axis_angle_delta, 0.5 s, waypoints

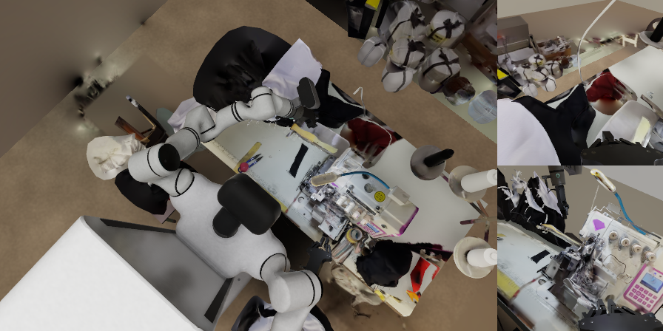R 184 -269 105, 94 22 -28, 33 -80 50, 11. L 487 36 175, 51 -38 -77, -57 -82 2, 0. Camera 3 -71 1375, 16 14 -98, 66 -75 0

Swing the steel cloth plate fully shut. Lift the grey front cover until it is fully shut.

right position: -0.1 1.7 -6.2; rotation: 0.90 0.34 -0.27 26.3; gripper: 0.2
left position: 5.9 -3.3 -6.5; rotation: 0.38 0.30 0.88 8.1
